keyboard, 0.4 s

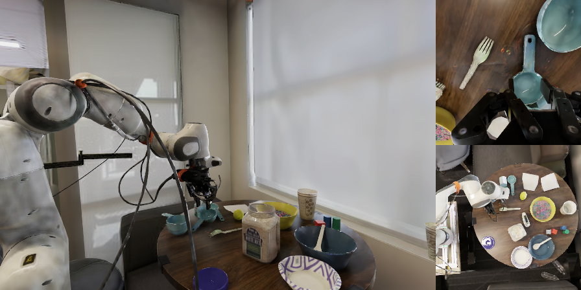R -65 312 862, 6 99 16, -86 -3 51, 47. Camera 409, 0 7 100, 100 2 0

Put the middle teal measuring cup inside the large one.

> a7 f11 s1
